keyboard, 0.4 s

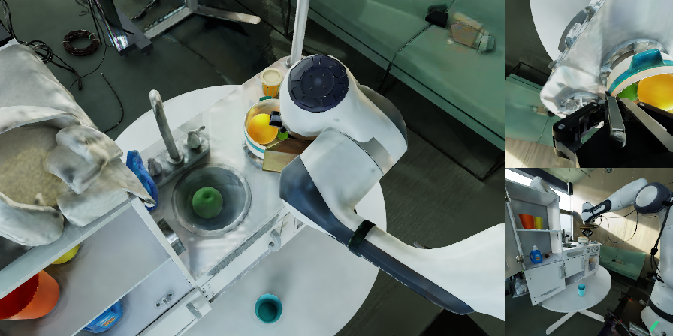R 103 649 424, 9 90 43, -98 0 19, 5. Camera 1177, 0 89 46, 100 0 0

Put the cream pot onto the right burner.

> d1 r3 x5
